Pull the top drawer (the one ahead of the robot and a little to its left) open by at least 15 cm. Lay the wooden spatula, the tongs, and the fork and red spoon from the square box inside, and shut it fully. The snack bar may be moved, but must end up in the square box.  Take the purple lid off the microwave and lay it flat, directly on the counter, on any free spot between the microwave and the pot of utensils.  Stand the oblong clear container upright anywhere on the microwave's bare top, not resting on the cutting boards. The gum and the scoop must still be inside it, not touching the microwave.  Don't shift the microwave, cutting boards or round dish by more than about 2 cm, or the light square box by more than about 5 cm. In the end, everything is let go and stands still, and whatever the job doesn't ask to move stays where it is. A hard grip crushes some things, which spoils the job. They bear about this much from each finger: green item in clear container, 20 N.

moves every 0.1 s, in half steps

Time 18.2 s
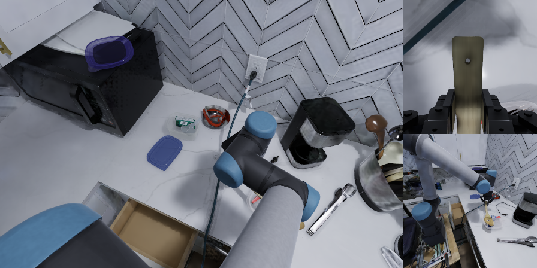C553 R535678335499600500579501561020

R498496501
hold
R501496502
R501496502
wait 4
R488500503
R451506512500494500490
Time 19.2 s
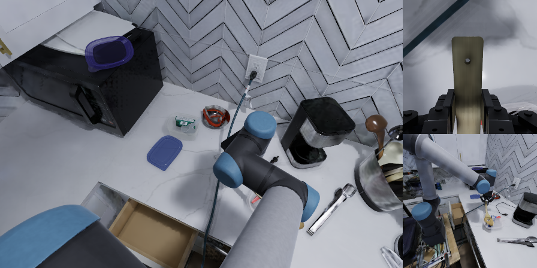C553 R533678336499600501579500561020

R400516522500488500490
R345524525502480499490
R302530518502476501490
R270534502502472501490
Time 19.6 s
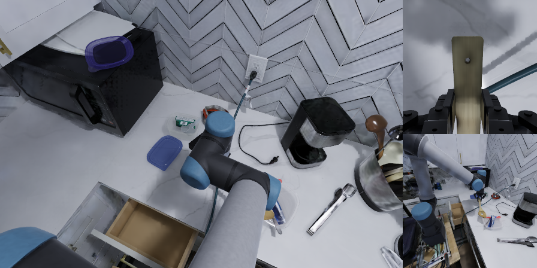C553 R505682340499600502571500571020

R250538481503470503490
R242540454503468503490
R247540427503468503490
R264538406501470504490
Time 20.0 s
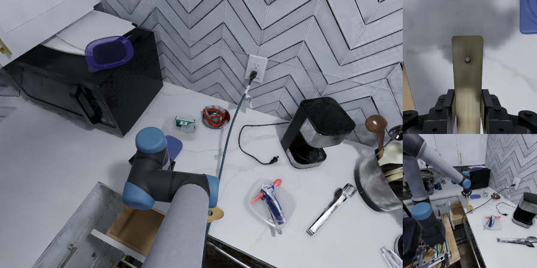C553 R459689331496600503555499583020

R291534392501472504490
R323530387501474504490
R360524394501478502490
R399520412501482502490
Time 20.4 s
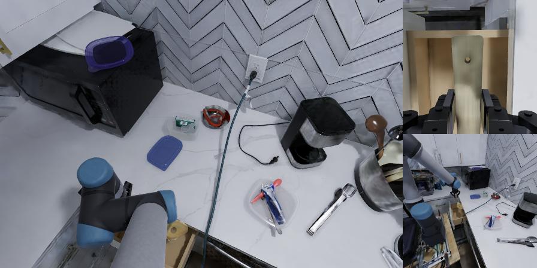C553 R428694312494600503542500591020

R439512444500490500490
R474506474
R493502491
hold
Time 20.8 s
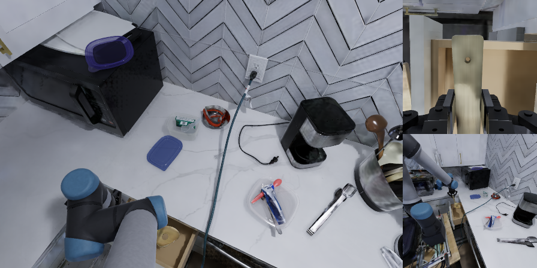C553 R423695307494600503539500592020

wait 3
R501514498501494504490
R503524497502490508490
R505534496503488512490
R505534496503490512490
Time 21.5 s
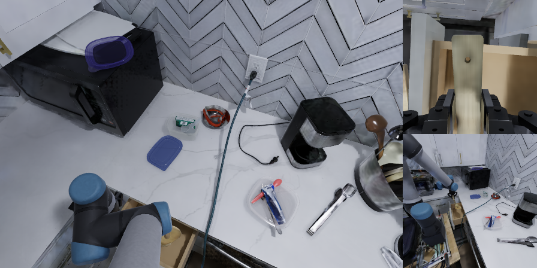C553 R423699306489599504533500594020

R507534496503490512490
R506528498502492508490
R508528498502490508490
R506530498503490510490
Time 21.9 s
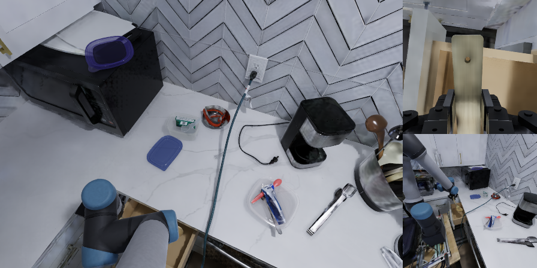C553 R424704306483598506527499596020

R507536496503488512490
R507536496503490512490
R507536496503488510490
R505528496502492508490
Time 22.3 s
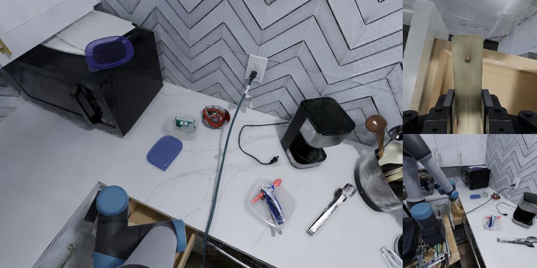C553 R425710305476597506520499598020

R506528498504490505490
R508528498504488505490
R510534499504484505490
R510534497504484505490
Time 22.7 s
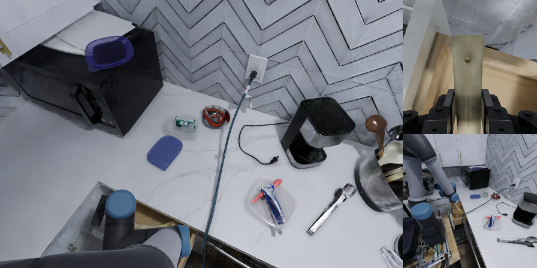C553 R426715305472596507512497599020

R510532497503486503490
R512532499506482498490
R513532501507478496490
R515534502509474493490
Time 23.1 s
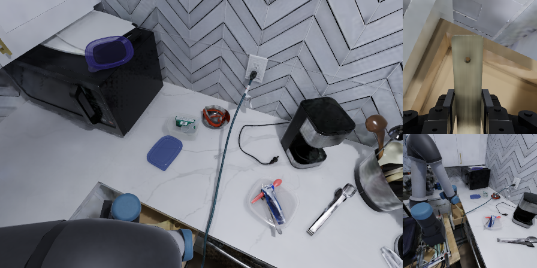C553 R427720305472596507500492600020

R511522501505482495490
R513522501506482490490
R513524503507478488490
R514526504507476488490
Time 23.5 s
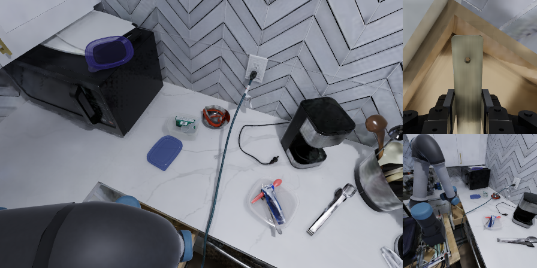C553 R429724305477597508486489598020

R514526504507476488490
R514528504507476488490
R514530504507474488490
R511530503503480489490
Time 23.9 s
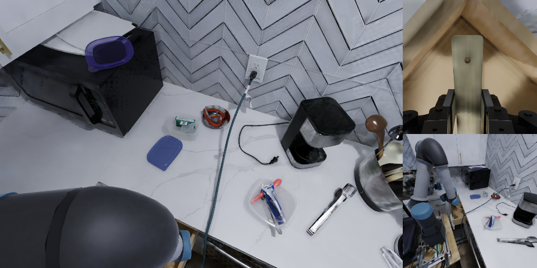C553 R432729306483598509470486595020

R511530501501484489490
R510532499499486490490
R513532501499486490490
R513534501499486490490
